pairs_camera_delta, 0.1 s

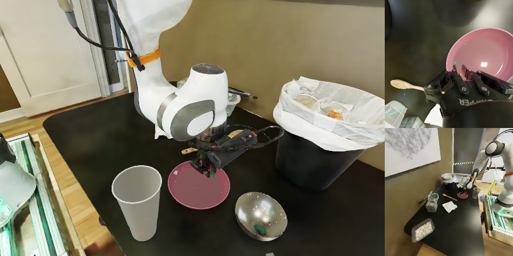R 57 137 644, 7 76 64, -79 44 -43, 23. Camera 497, 5 -83 -56

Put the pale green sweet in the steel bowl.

position x=+8 y=+7 z=+10 rotation rx=+0.7 ry=-0.7 rz=-1.2 grip=-1
